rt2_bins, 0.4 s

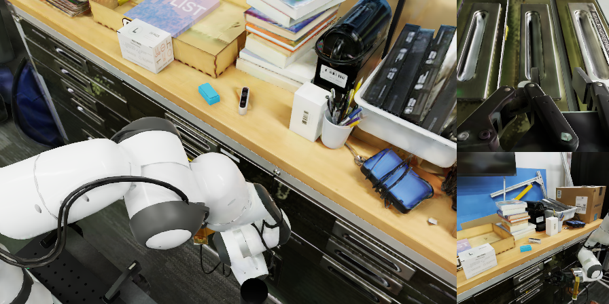R 573 9 154, 46 89 1, 0 -1 100, 37. Camera 37 -542 1157, 48 43 -76, 66 -75 0

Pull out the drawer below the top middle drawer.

0 140 147 128 128 128 127 140
